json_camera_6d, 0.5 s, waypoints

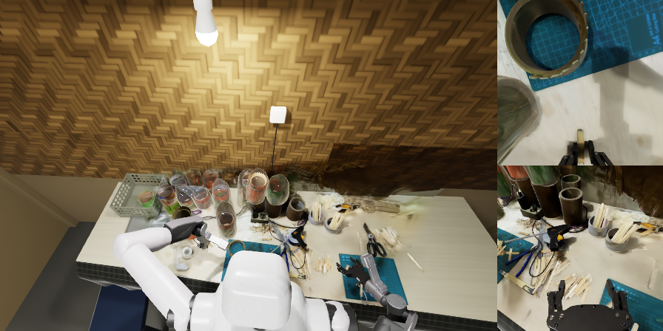R 461 463 1007, -29 -20 94, 94 -23 25, 70. L -237 456 1220, 3 61 79, -40 74 -55, 18. Camera 1240, 0 -64 -77
{"right": {"position": [0.461, 0.463, 1.007], "rotation": [-0.165, -0.953, -0.256, 0.942, -0.229, 0.246], "gripper": 0.070}, "left": {"position": [-0.237, 0.456, 1.220], "rotation": [0.917, 0.297, -0.266, -0.398, 0.735, -0.549], "gripper": 0.018}}

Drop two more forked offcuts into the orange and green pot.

{"right": {"position": [0.461, 0.463, 1.007], "rotation": [-0.165, -0.953, -0.256, 0.942, -0.229, 0.246], "gripper": 0.070}, "left": {"position": [-0.236, 0.456, 1.221], "rotation": [0.916, 0.299, -0.266, -0.399, 0.733, -0.550], "gripper": 0.016}}
